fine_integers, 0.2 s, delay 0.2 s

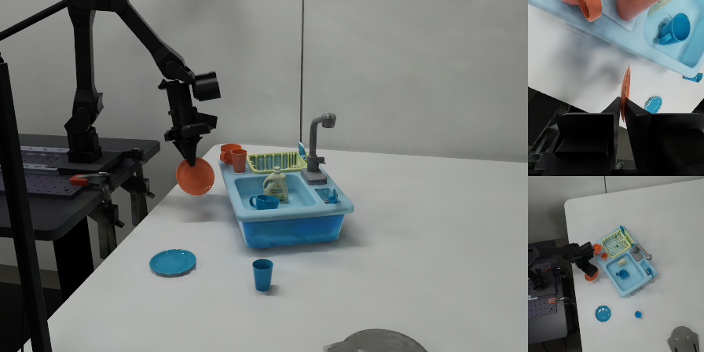R 273 32 143, 22 -25 -94, 61 -72 33, 2. Camera 695 -1136 590, -18 91 -37, 98 20 0
27254,3201,14287,26533,9697,1752,235

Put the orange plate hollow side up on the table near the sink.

27114,3401,11650,26508,9683,1756,0
